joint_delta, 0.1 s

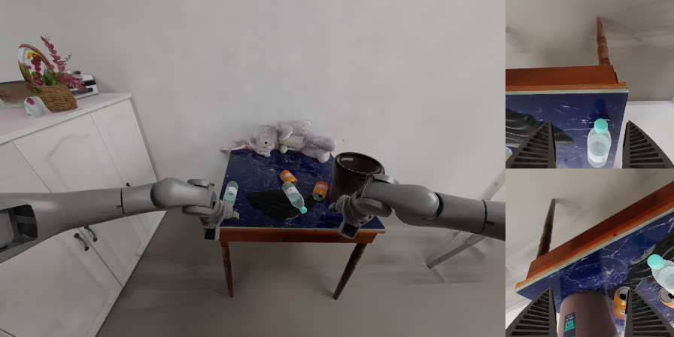R joints 9 -78 -85 -128 -56 -8 67, 564 -327 144, 57 -21 -80, 50 85 14, 95. L joints -11 58 86 -119 66 -18 -61, 584 142 114, 58 -6 -81, 7 100 -2, 94. Base. Camera 48 28 696, 84 0 -54, 0 -100 0

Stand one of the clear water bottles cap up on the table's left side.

R500500500500500500500501 L500500500500500500500501 B510501500
